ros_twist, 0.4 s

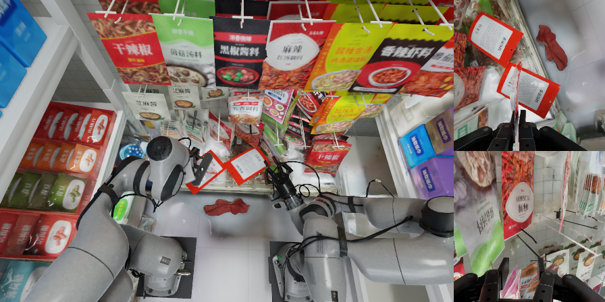R 401 -163 334, 85 49 21, -50 86 1, 41. L 327 161 411, 27 -13 -95, -87 40 -30, 6. Camera -37 23 1277, 45 1 -89, 4 -100 1

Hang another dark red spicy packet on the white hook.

right_twist: {linear: {x: 0.089, y: 0.035, z: 0.028}, angular: {x: -0.10, y: 0.16, z: -0.32}}
right_gripper: {position: 0.040}
left_twist: {linear: {x: 0.000, y: 0.000, z: 0.000}, angular: {x: 0.00, y: 0.00, z: 0.00}}
left_gripper: {position: 0.000}
